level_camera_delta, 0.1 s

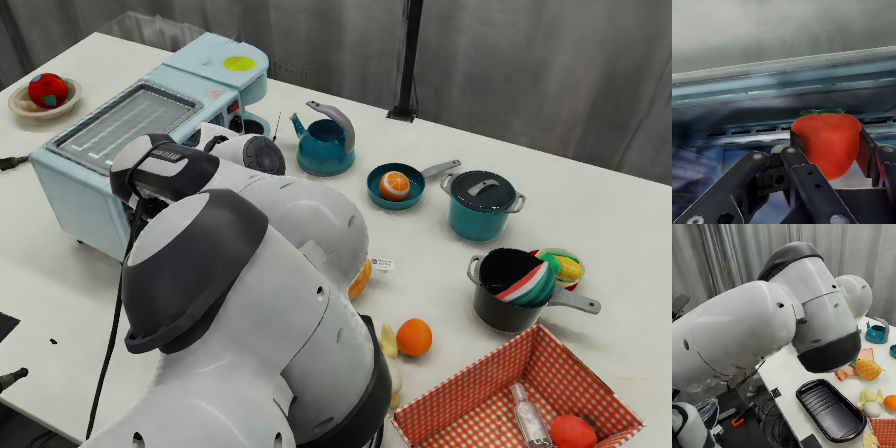R -297 706 758, -60 64 48, -63 -2 -77, 41. Camera 790, 0 71 70, 100 0 0

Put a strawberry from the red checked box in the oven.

R496508510501502499460
